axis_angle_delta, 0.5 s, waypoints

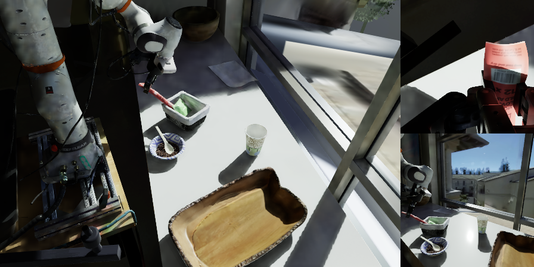R 334 208 154, -35 23 -91, 59 81 -2, 20. Camera 104 -851 895, 30 65 -69, 90 -43 -1

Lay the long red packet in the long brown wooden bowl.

position: -2.9 2.7 13.3; rotation: 0.69 0.71 0.16 8.7; gripper: 0.0
